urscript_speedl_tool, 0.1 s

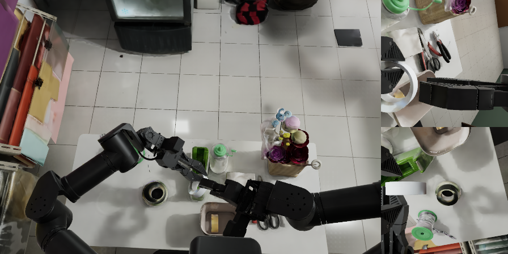R 40 1002 238, -52 79 33, -73 -61 31, 46. L 22 1042 288, 74 60 -31, -42 4 -91, 12. Camera 1262, -1 91 41, 100 2 0

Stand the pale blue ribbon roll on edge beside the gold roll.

speedl(in_tool([0.002, -0.001, 0.083, 0.00, 0.00, 0.00]), a=5) # right
rq_move(154) # right
speedl(in_tool([0.000, 0.000, 0.000, 0.00, 0.00, 0.00]), a=5) # left
rq_move(255) # left
